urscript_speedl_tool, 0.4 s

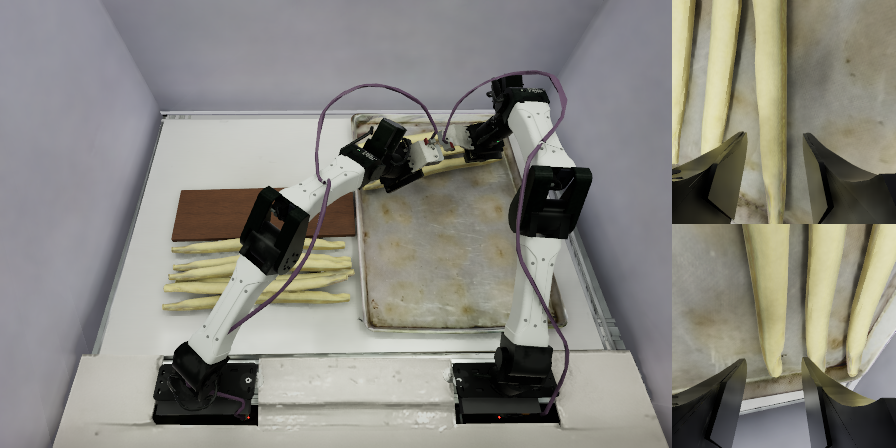R 382 780 671, -20 94 27, -20 -31 93, 45. L 169 793 605, 63 65 43, 32 29 -90, 46. Camera 859, 1 87 50, 100 -1 0

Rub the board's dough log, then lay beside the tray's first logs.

speedl(in_tool([-0.002, 0.000, 0.000, -0.01, 0.00, 0.00]), a=5) # right
rq_move(117) # right
speedl(in_tool([0.001, 0.001, 0.001, 0.01, 0.00, -0.01]), a=5) # left
rq_move(116) # left
